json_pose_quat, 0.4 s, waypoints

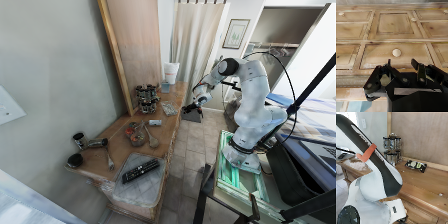R 506 -393 176, 67 17 -72, -24 97 0, 72. Camera 234 598 801, 38 -75 -54, -88 -47 4
{"arm": {"position": [0.506, -0.393, 0.176], "rotation": [0.369, -0.114, 0.921, 0.046], "gripper": 0.072}}

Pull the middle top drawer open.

{"arm": {"position": [0.570, -0.382, 0.104], "rotation": [0.373, -0.113, 0.920, 0.045]}}
